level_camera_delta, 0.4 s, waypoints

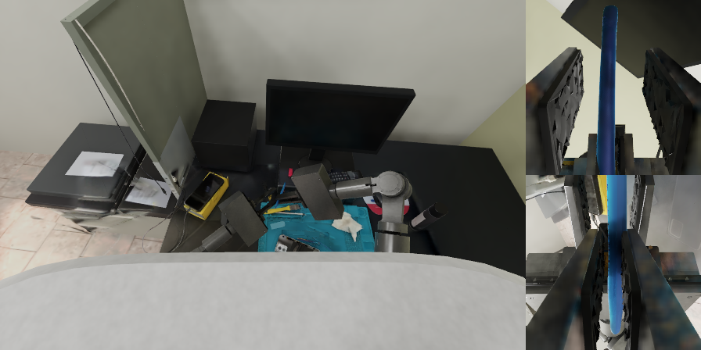R 58 645 344, -75 63 21, 49 74 -45, 7. L 40 674 375, 79 -15 60, -48 -75 45, 27. Base. Camera 909, 0 83 56, 100 0 0

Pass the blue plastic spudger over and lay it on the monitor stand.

R500500500500500500496 L509497504500500500499 B500500500
